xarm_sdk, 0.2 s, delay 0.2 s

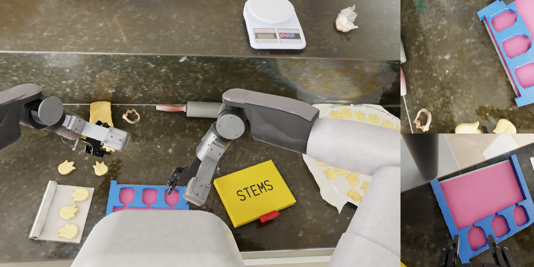R 335 -31 74, -26 39 -89, 41 87 26, 45. L 489 162 71, 26 -39 -89, -85 34 -40, 43. Camera -7 11 846, 56 -11 -82, -6 -99 9
right.set_servo_cartesian([334.8, -31.0, 73.9, 163.6, -22.5, 161.0])
right.set_gripper_position(548)
left.set_servo_cartesian([488.6, 161.8, 71.2, -156.0, -14.0, -117.8])
left.set_gripper_position(515)

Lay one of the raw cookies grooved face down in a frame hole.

right.set_servo_cartesian([354.3, -25.1, 86.6, 157.0, -35.5, 153.9])
right.set_gripper_position(552)
left.set_servo_cartesian([472.0, 137.4, 84.6, -141.9, -17.7, -131.1])
left.set_gripper_position(487)
